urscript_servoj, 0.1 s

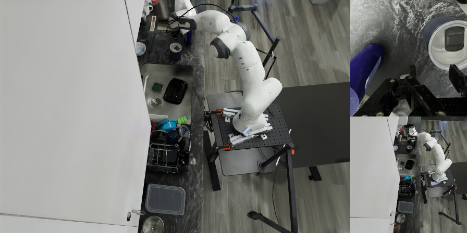R joints -55 46 -11 -74 9 124 -12, 345 -685 159, 3 -7 -100, 84 54 -1, 51. Camera 528 568 1369, -6 -45 -89, -99 11 1
servoj([-0.9681, 0.8094, -0.1924, -1.2909, 0.1542, 2.1629, -0.2097])
rq_move(107)

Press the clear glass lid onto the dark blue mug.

servoj([-0.9520, 0.6426, -0.1871, -1.5030, 0.1642, 2.2828, -0.2321])
rq_move(1)
